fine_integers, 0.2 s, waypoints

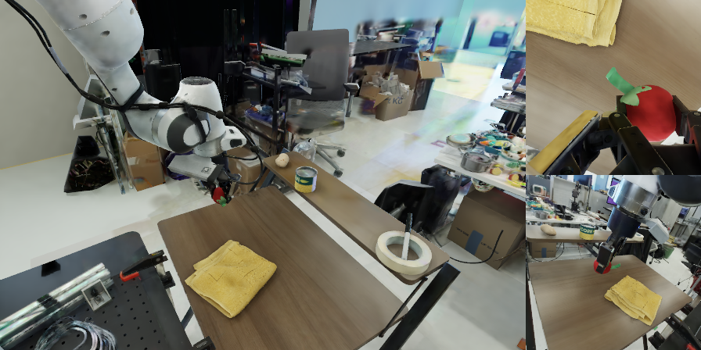R 554 237 143, 12 8 -99, -55 84 0, 43. Camera 286 -435 649, 44 73 -52, 85 -52 0
55414,23706,14292,-8544,28750,614,4314

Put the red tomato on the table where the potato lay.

48109,24657,10758,-8485,28593,649,299
